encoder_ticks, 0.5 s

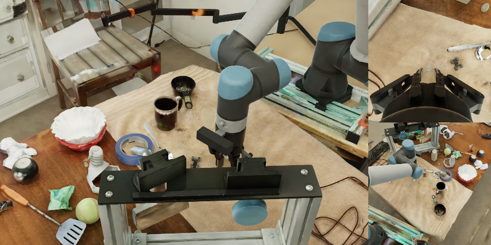R joints -179 -68 111 -133 -90 -14, 546 142 48, 0 0 -100, 26 -97 0, 34. Camera 1086 731 910, -42 -62 -67, -83 56 0
9,1271,3307,538,1025,1885,34

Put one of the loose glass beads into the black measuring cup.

8,1282,3312,524,1024,1885,34
